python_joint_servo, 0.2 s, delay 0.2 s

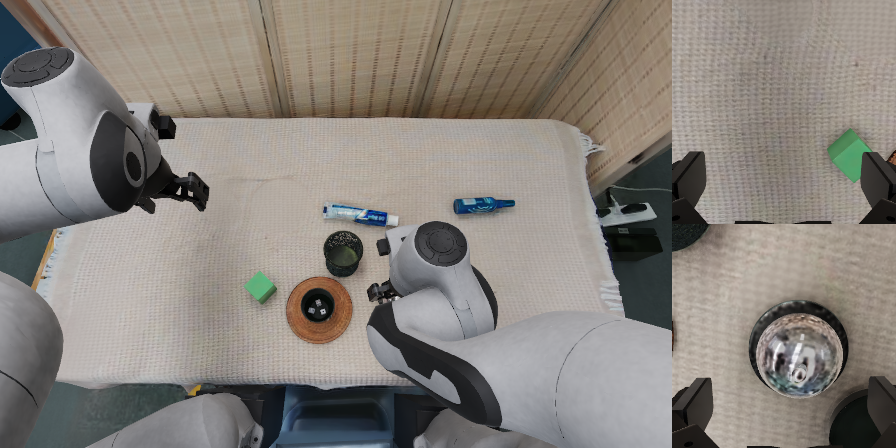R joints 29 -13 -5 -170 -1 158 -37, 295 -117 94, 0 2 -100, 28 -96 -2, 85. L joints 30 -26 -19 -146 -9 120 -33, 393 317 278, -1 0 -100, 10 -99 0, 85. Camera 133 3 876, 37 3 -93, 6 -100 -1
right.servo_j([0.501, -0.220, -0.093, -2.967, -0.018, 2.749, -0.645])
right.gripper.move(0.085)
left.servo_j([0.516, -0.450, -0.325, -2.551, -0.163, 2.102, -0.584])
left.gripper.move(0.085)

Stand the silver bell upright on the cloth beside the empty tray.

right.servo_j([0.479, -0.222, -0.089, -2.974, -0.047, 2.753, -0.650])
